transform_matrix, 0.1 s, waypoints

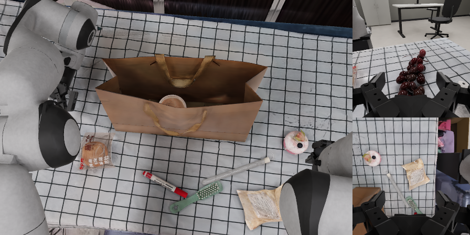R 320 -253 297, -4 2 -100, -100 2 4, 85. L 462 436 73, -89 29 -35, 31 95 0, 85. Camera 187 18 1095, 29 4 -96, 12 -99 0
right matrix: -0.022 -0.999 -0.036 0.320 -1.000 0.022 0.016 -0.253 -0.015 0.036 -0.999 0.297; gripper: 0.085
left matrix: -0.331 0.307 -0.892 0.462 0.111 0.952 0.286 0.436 0.937 -0.004 -0.350 0.073; gripper: 0.085

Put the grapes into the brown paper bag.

left matrix: -0.336 0.310 -0.889 0.442 0.115 0.951 0.289 0.442 0.935 -0.005 -0.355 0.043
